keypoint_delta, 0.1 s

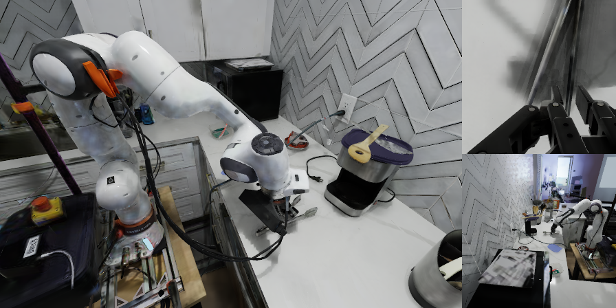R 167 545 422, 26 95 18, -59 0 81, 22. Camera 573, -1 57 82, 100 2 0

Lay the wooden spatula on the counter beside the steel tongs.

R499497500498500506503500498
